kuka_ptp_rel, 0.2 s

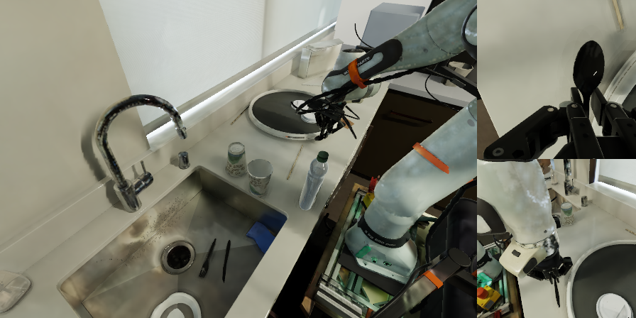R joints -18 -14 -28 -151 -9 139 65, 296 -297 230, 2 1 -100, 97 -26 2, 17. Camera 138 558 824, 42 -59 -68, -81 -58 0

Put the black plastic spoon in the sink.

PTP_REL {A1 -0.38, A2 0.01, A3 0.42, A4 0.00, A5 0.16, A6 -0.06, A7 -0.05}
GRIP(0.0)
